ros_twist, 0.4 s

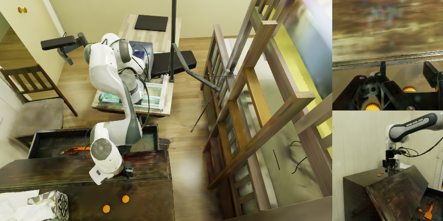R 655 136 445, 2 0 -100, -9 100 0, 58. Camera 860 374 1408, -52 -7 -85, -12 99 0

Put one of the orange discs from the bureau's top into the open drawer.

twist: {linear: {x: 0.144, y: 0.045, z: 0.008}, angular: {x: 0.00, y: 0.00, z: 0.18}}
gripper: {position: 0.058}
